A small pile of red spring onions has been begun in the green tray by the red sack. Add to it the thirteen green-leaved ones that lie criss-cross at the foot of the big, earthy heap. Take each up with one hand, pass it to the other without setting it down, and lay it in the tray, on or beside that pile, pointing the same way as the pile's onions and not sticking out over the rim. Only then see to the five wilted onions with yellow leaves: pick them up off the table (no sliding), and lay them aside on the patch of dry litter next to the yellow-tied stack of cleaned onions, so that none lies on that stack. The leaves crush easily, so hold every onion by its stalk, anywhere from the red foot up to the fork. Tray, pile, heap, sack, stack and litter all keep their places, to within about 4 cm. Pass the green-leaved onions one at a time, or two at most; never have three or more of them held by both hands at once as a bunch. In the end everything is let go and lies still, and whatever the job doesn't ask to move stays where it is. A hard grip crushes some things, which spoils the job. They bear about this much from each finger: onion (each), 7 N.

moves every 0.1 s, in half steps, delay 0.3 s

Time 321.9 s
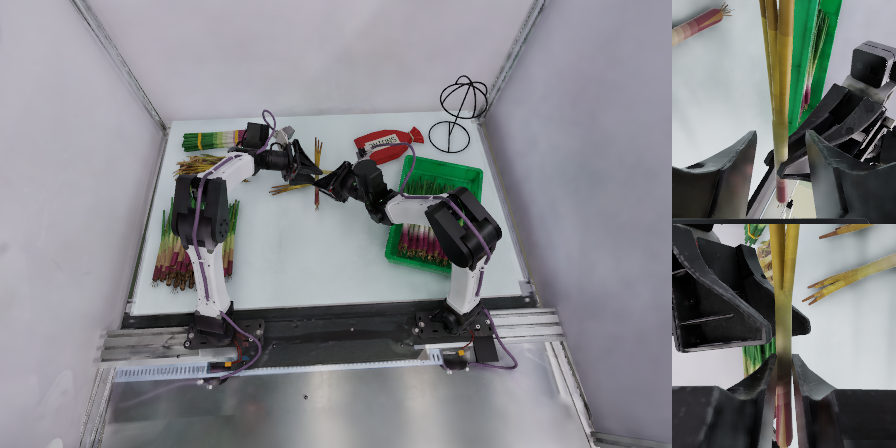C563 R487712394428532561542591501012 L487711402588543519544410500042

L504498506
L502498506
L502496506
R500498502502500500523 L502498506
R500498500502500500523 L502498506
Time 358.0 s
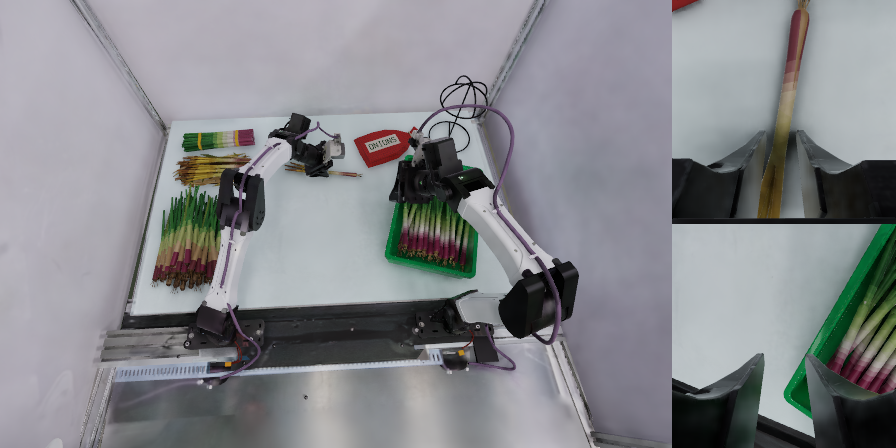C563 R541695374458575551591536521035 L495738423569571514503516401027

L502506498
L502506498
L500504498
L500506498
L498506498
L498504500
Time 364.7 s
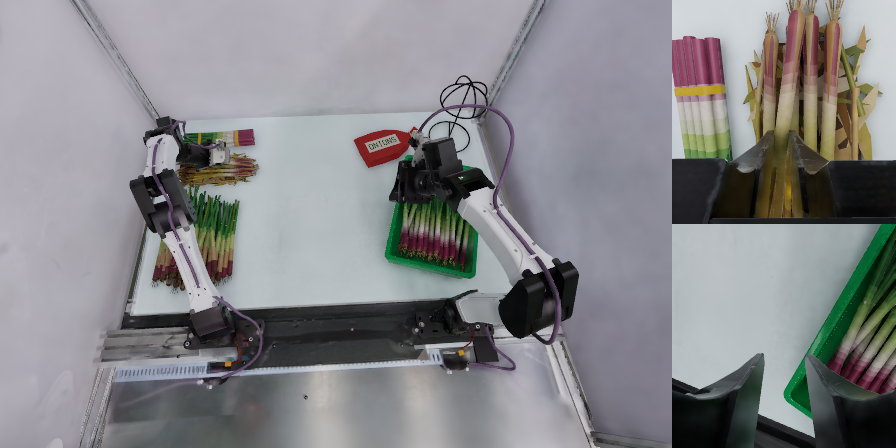C563 R541695374458575551591536521035 L409731428562570536502545411013

L499492508506502494500
L502492504506502494500
L502492504504502494500
L502492502504502494500
L502494500505502492500
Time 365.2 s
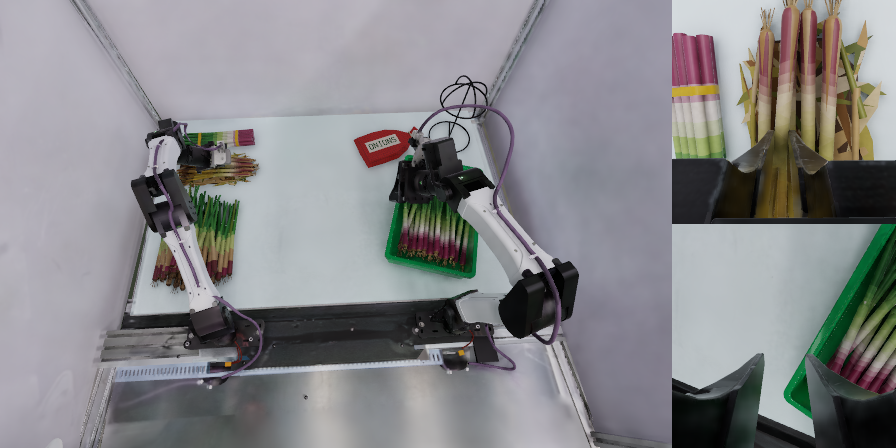C563 R541695374458575551591536521035 L408733428562570536502545411013

L502494500502502494500
L500496500502500494500
hold
hold
hold
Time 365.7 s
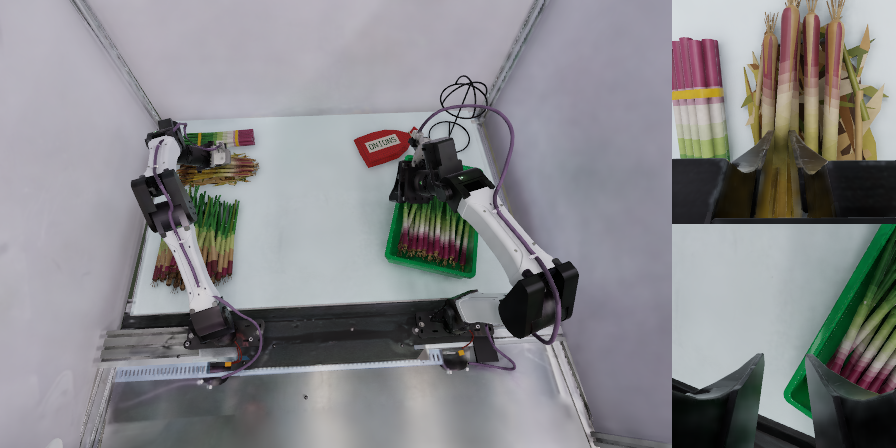C563 R541695374458575551591536521035 L409732428563568537502546411013

hold
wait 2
L500502500500500500507
L500502500500500500507
L502502498498500500506
hold
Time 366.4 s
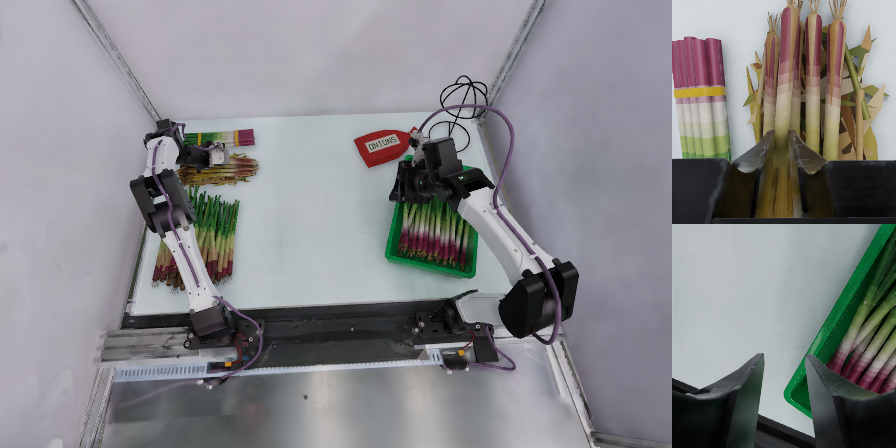C563 R541695374458575551591536521035 L409732429564567538503547412013

hold
hold
L501488492
L501474484
L510452471
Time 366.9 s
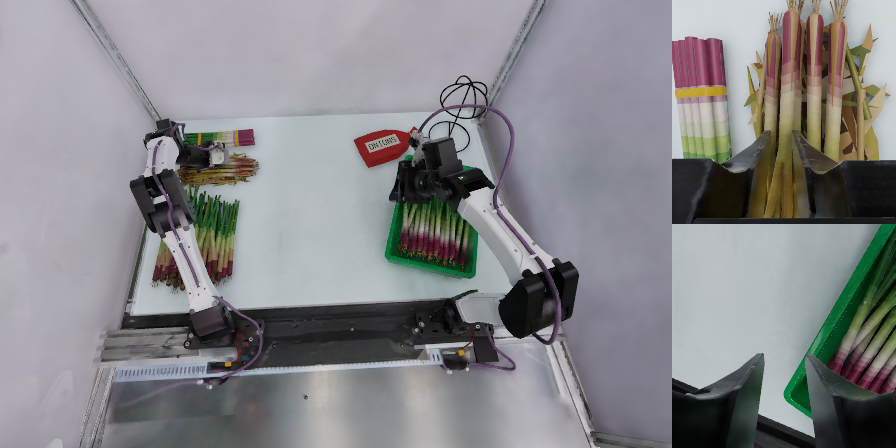C563 R541695374458575551591536521035 L409732429564567538503547412019

L515428461
L531410452502500502523
L543388457508500505523
L557386458510500505517
L567400462508500505500
L576418465506500504500
L578430467
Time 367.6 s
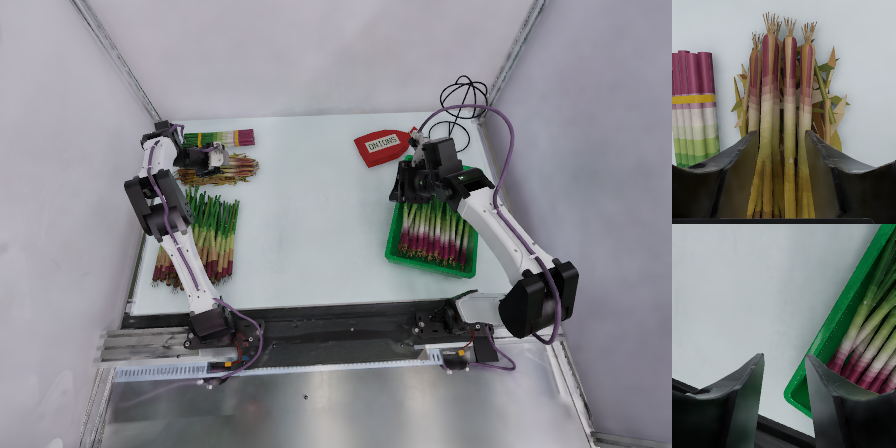C563 R541695374458575551591536521035 L412726421565567535504544410041

L574432465504496504500
L568428466506496506500
L564426466508494507500
L564426468508494507500
L564432466506494506500
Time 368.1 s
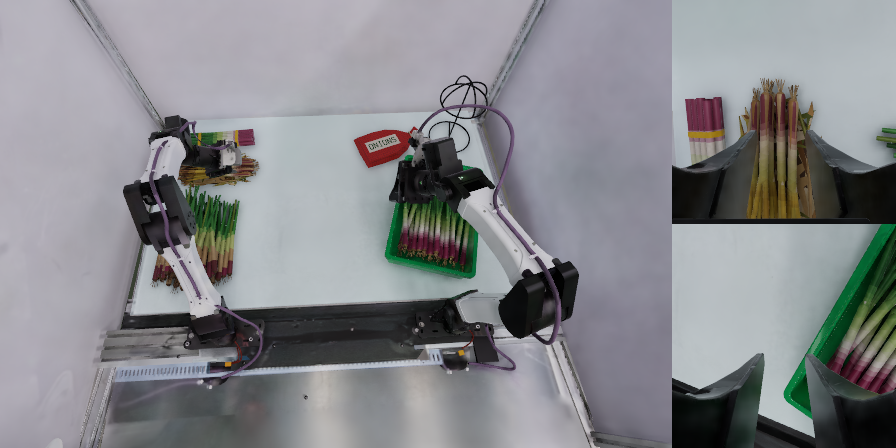C563 R541695374458575551591536521034 L426715413567566534502544410041

L564434466506494506500
L542450477505494508500
L538454478506492506500
L531458482506492506500
L534460478504492506500
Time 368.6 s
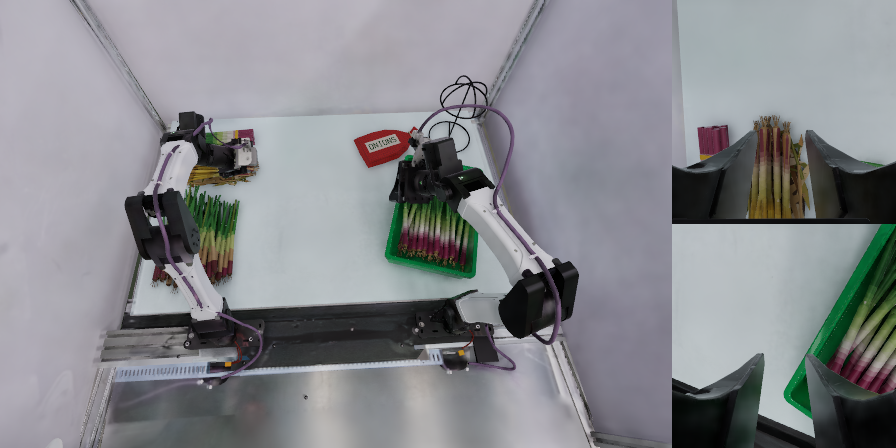C563 R541695374458575551591536521034 L440705406567566534502545411041

L527462486506494506500
L523462487506494506500
L517466489506494506500
L517470489506494506500
L517470489506496506500
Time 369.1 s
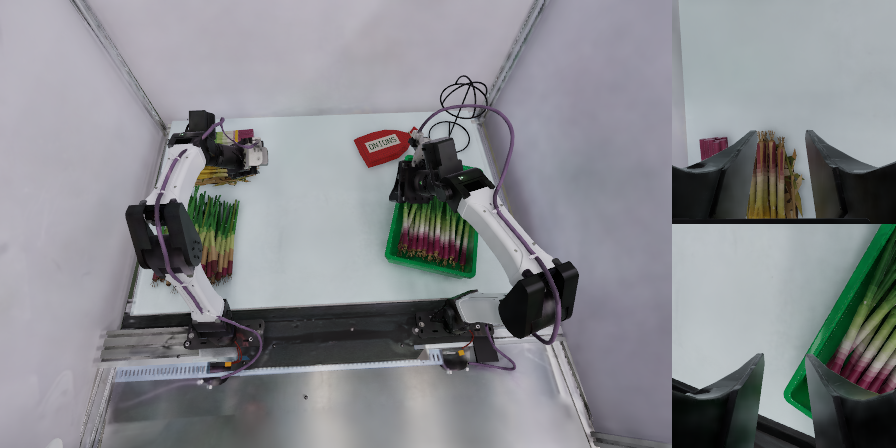C563 R541695374458575551591536521034 L447700402567566534502545410041

L515470489508494507500
L513470491508494507500
L513470489508494507500
L513468493508496507500
L508472495508496507500
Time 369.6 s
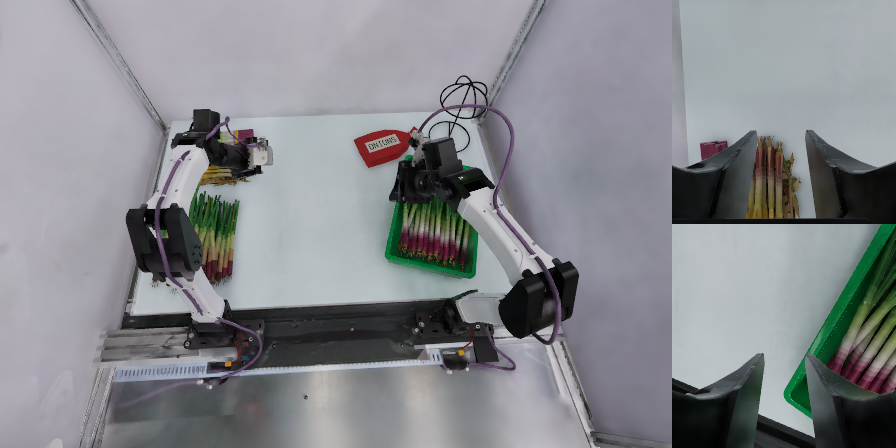C563 R541695374458575551591536521034 L450698400566567534502544410041

L504476498508496507500
L500478498508496507500
L500476500508496507500
L500476498508496505500
L500476498508496505500
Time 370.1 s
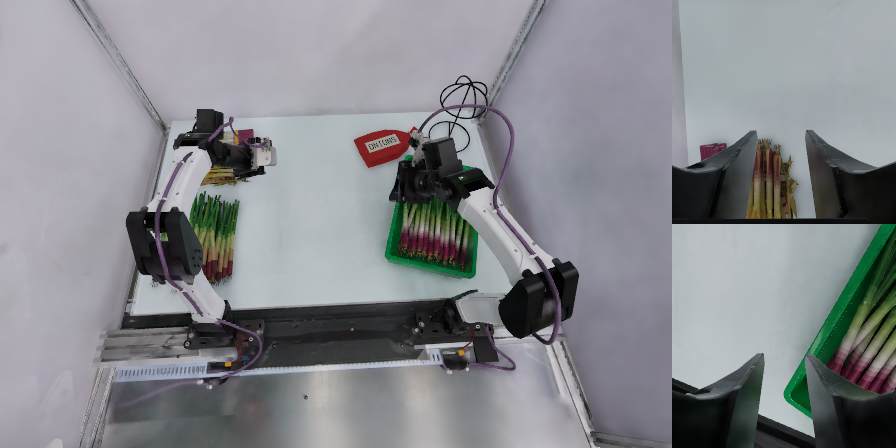C563 R541695374458575551591536521034 L452697399566567534502544410041

L500478500508496505500
L500484500506498504500
L498496502
L498506504
L498508504
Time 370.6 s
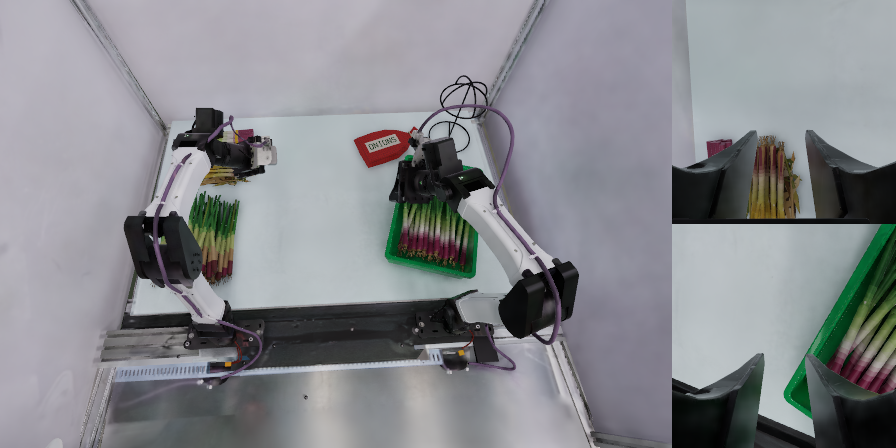C563 R541695374458575551591536521034 L452694399564567537503546411041

L500506502
L500506502
L500506502
L500506502
L500506502
L500506502
L500506502
L500506502
L500504502
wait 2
